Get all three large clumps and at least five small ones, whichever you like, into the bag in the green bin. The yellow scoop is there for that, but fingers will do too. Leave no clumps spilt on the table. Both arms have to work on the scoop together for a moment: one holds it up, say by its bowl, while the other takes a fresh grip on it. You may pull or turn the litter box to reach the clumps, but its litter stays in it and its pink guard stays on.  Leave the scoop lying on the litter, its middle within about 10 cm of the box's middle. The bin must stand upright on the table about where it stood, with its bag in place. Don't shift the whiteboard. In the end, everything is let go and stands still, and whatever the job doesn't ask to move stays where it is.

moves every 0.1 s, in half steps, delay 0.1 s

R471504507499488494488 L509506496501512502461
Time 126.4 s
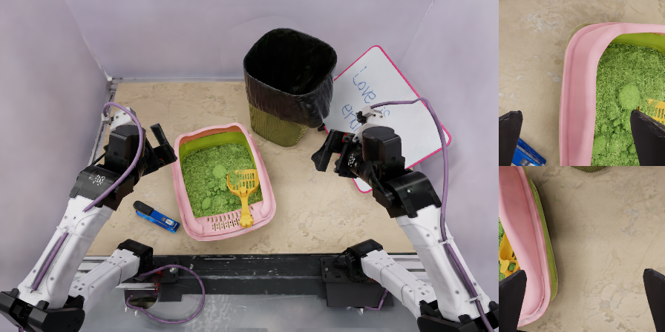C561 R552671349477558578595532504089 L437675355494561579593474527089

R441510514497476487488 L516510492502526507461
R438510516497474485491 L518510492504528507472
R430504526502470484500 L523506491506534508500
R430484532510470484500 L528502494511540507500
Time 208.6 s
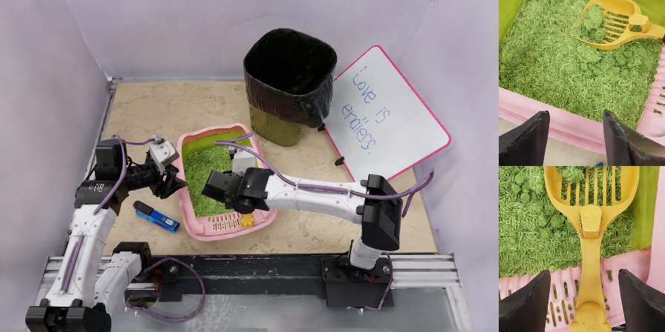C561 R496702336496580560600498510051 L454685344574548547554500416045

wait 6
R503526511
R509552521
R510552519
R501552521
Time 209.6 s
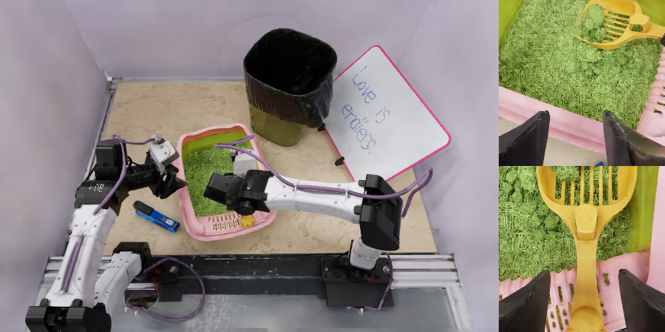C561 R498706336498580560599496509051 L454686344573549548555500416045

R485548519502498511500
R482546514502496511500
R486542513501496506500
R483522510499496506500
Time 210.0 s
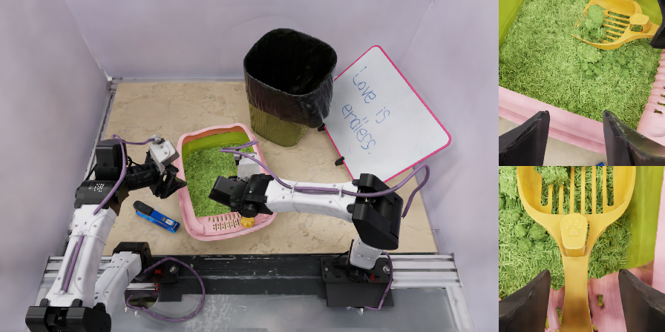C561 R499713338497579561600497509051 L454685344573548548555500416045

R488518507
R493512502
R494512501
R494510501
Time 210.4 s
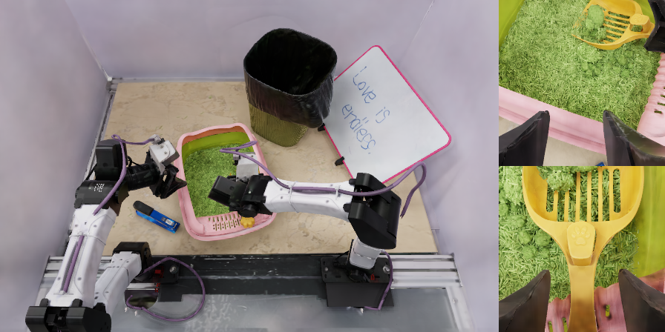C561 R498714339496579562600498509051 L454685344573548548555500416045

R496510501
R496510501
R498508500
R499506498498498501460
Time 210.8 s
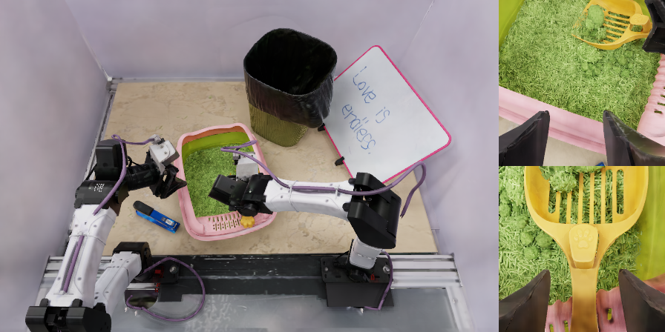C561 R498715339495579561600499509051 L454685344573548548555500416045

R499502498500500500460
R500502498500500500470
R500500498500500500484
R500500498500500500484
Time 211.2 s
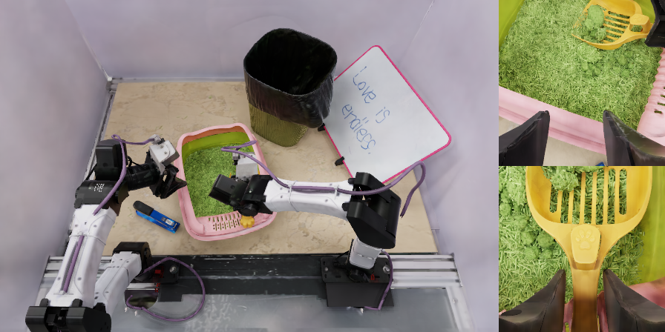C561 R497716339494580560599499510026 L454685344573548548555500416045

R500500498500500500484
R500488498504500501490
R500478500508500500490
R492462498518494502490
R484444500528490503490
R471424499538482505490
R459406500547476509490
R454384503552472515490
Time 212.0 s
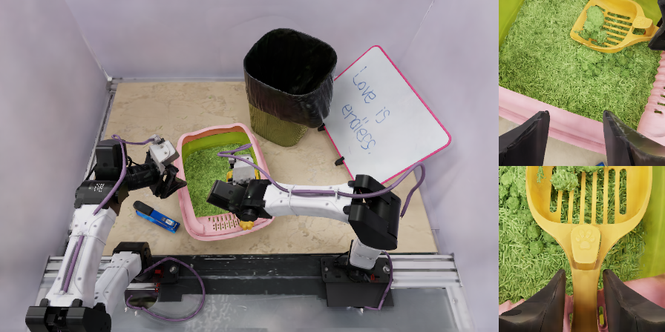C561 R495713338491576565599497517026 L454685344573548548555500416045

R453370507555472518490
R457350508553472519490
R459336509551474519490
R481326520541480516490
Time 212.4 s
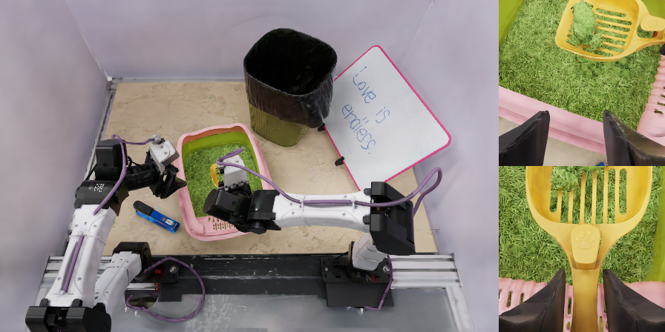C561 R489701336476562574594497533026 L454685344573548548555500416045

R497320530531488516490
R501350531523494516490
R518354544517494514490
R541368559513494507490
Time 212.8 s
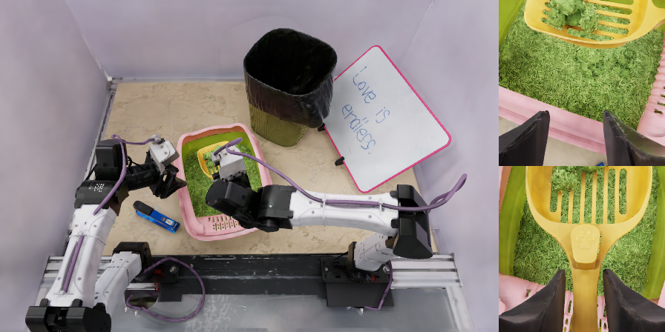C561 R486683338465552578591498542026 L454685344573548548555500416045

R558366576511490507490
R561356581510484511490
R563362579510480511490
R562372577510476511490
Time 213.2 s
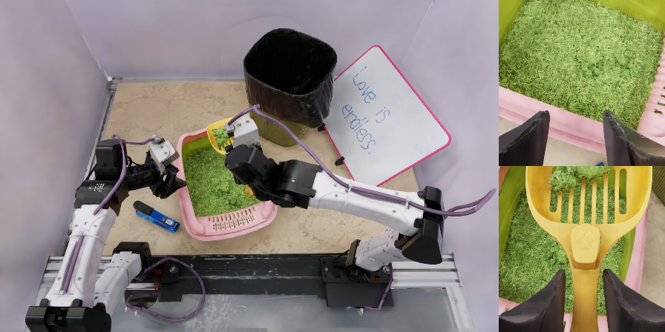C561 R495669350464550579590498543026 L454685344573548548555500416045

R538404548508478508490
R515434516509480506490
R494450490506482508490
R487452486508486510490
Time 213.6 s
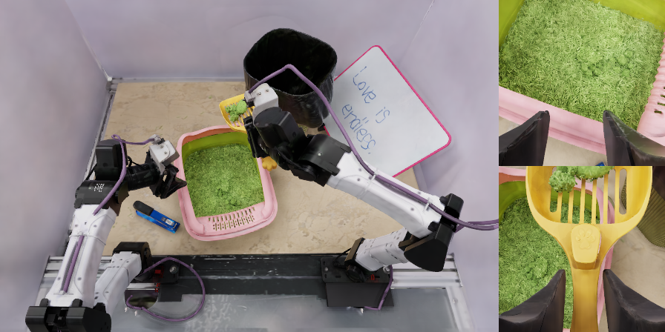C561 R503661360461549578588497547026 L454685344573548548555500416045

R492450490507492512490
R494448492509494513490
R495448495509496513490
R497456497508498510490
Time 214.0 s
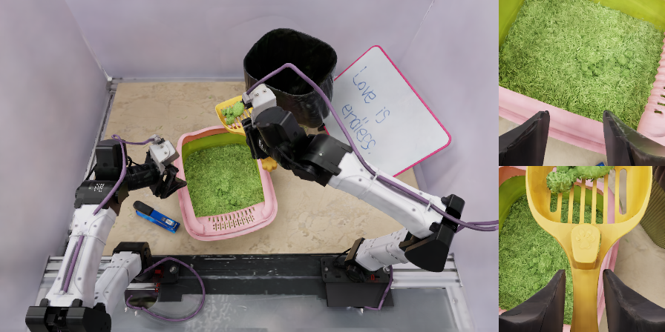C561 R502661359457550576586497550026 L454685344573548548555500416045

R496472499506500508490
R496492501
R495504503
R497506503
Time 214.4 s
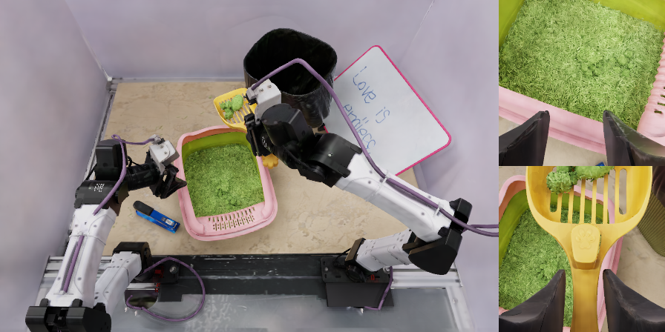C561 R502654358454545577586500552026 L454685344573548548555500416045

R497506505
R499508504
R499510504
R500510502
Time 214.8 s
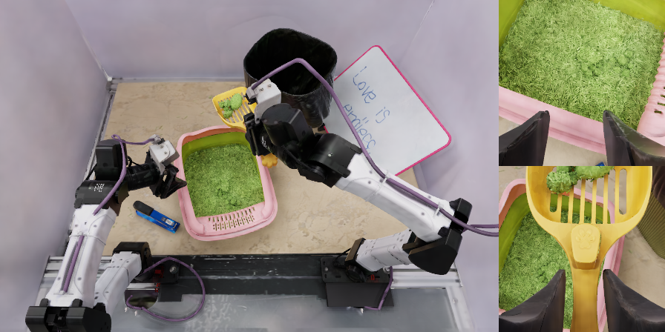C561 R501654358454544577586500552026 L454685344573548548555500416045

R501512502
R501514502
R501512502
R501510502
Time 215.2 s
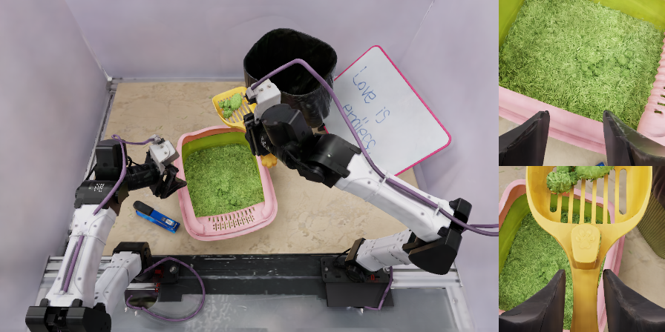C561 R501654359454544577586500551026 L454685344573548548555500416045

R500506502
R500504502
R500504500
hold
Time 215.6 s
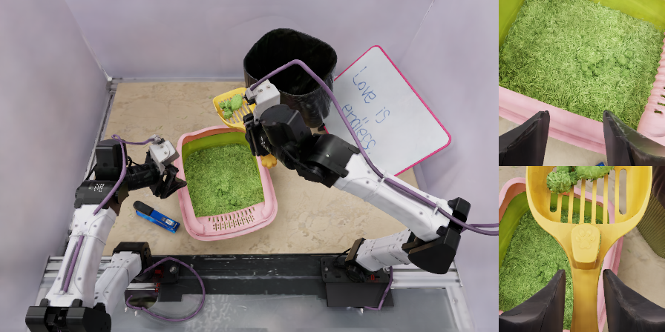C561 R501655359455544577586499551026 L454685344573548548555500416045

hold
hold
R516482518500498500490 L520508509494492507500
R532464537500494500490 L539518518489486512500
R541448551500492500490 L554526525484480515500
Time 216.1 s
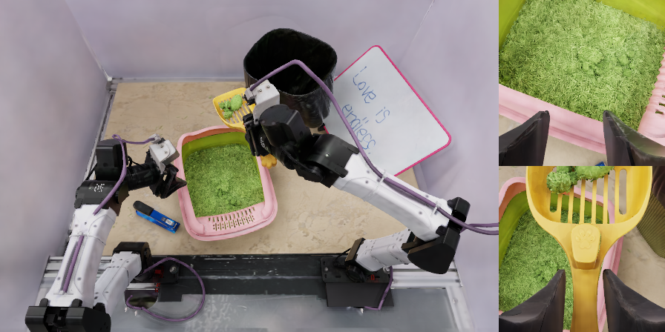C561 R502655359455545577586499551026 L455686344572550548555500417045

R549436559501488502490 L549530535484470517500
R544434554501482502490 L538534546484460517500
R540446547498478500490 L535528550487458518500
R540454547499476498490 L535522552490460516500
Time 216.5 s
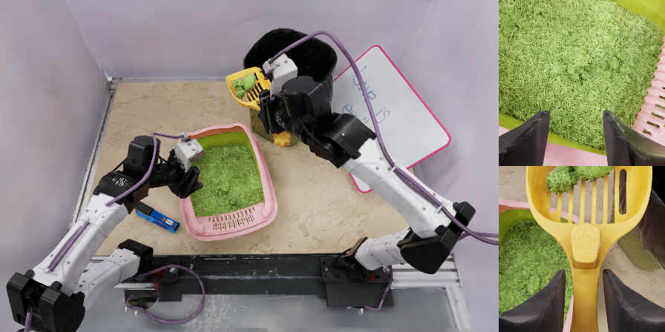C561 R510647371455542579587500550026 L465693345565562544560495420045

R540460549499474498490 L536512554492460515500
R542464545498472500490 L538504557495462513500
R542464547498472500490 L538504555497462512500
R542466547500472502490 L539508551495464511500
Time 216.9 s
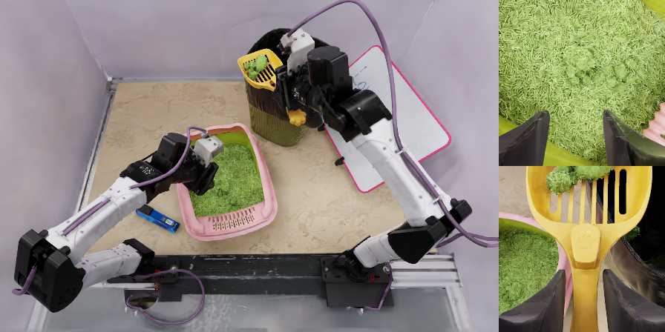C561 R519641382452543577585500553026 L471701349551574545571495429045

R539468544500472502490 L536510546495466511500
R541474545500472502490 L537512544495466513500
R540476547501470502490 L534514539495466513500
R539478544501472502490 L531514534493468513500
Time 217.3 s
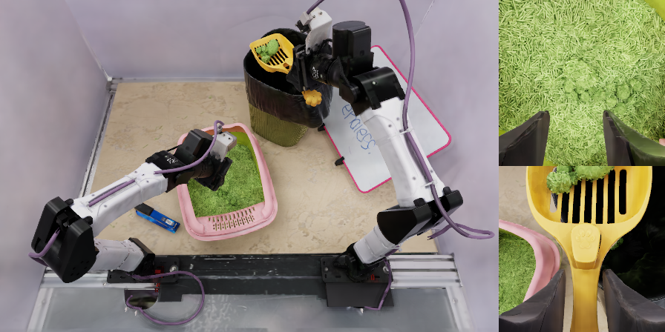C561 R526639392449543574582500557026 L476706353540580545579496438045

R534482537501472502490 L520520528490468514500
R526482527501474502490 L510520519490470514500
R521482515501476504490 L505520514490474514500
R517482508501478504490 L502514507493478513500
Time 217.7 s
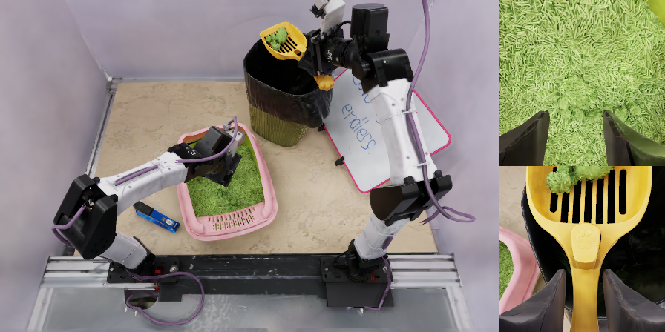C561 R535637403444543571578500562026 L481712357527586544587498451045

R514482503501480504490 L501502506498484510500
R510484500501484504490 L501494506501490506500
R509486498499486504490 L501486506503494505500
R507488496499486504490 L502484507503496503500
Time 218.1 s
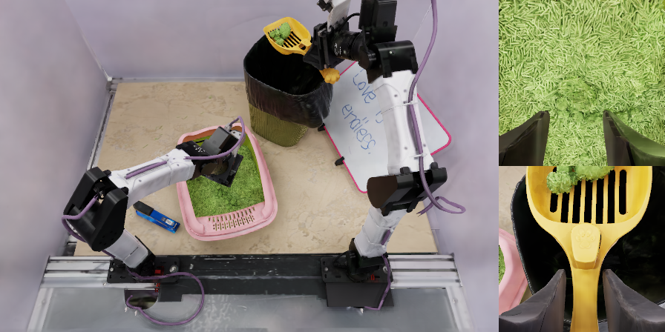C561 R537637407441542569576500565026 L481715357521588542590499456045

R509486498499488504490 L502486507505496503500
R511488497499488504490 L501488506505498503500
R511488497499490504490 L501490504
R506488491482500522490 L501492504
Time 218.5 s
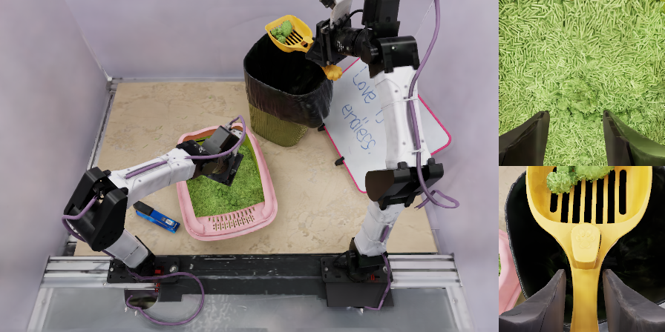C561 R539637409440542568575500566026 L481714358520588543591500458045

R501488486465512541490 L500496502
R498488483440530570490
R496490481421542590490
R496488481406552607490
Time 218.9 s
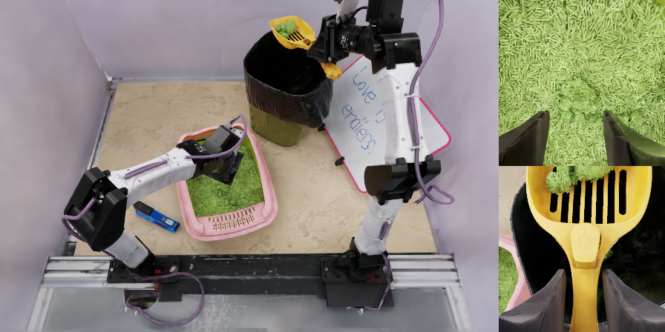C561 R540637410440542568579521557026 L481713358519588544591502458045

R495484480398556615490
R492486482395558620490
R492482484394560622490
R490466481401560620490
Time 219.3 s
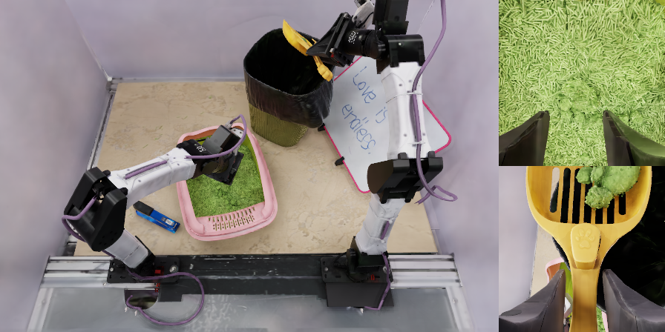C561 R540641410440546566566574508026 L481713358519588544591502458045

R492440475410562618490
R494422474424558609490
R496420474430556602490
R499426479455538575490
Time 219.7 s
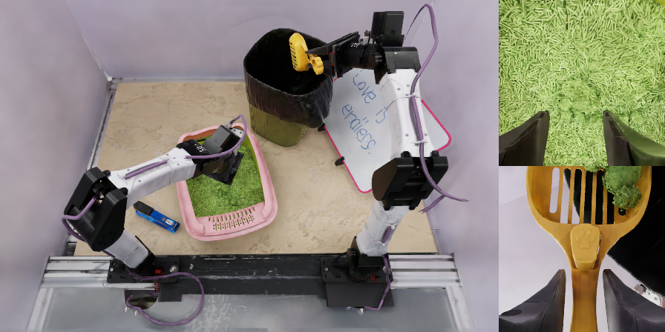C561 R539644409440548564518586453026 L481713358519588544591502458045

R500438484475520552490
R501450486490508531490
R502460482497500520490
R501466480499496512490
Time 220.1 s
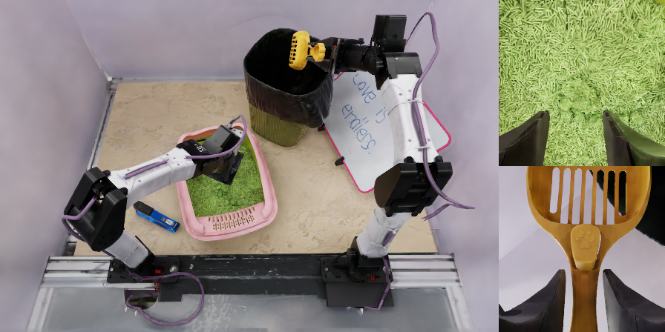C561 R538639410440544566491579439026 L481713358519588544591502458045

R501468478502494511490
R501470478502496507490
R501474480503496505490
R499482485
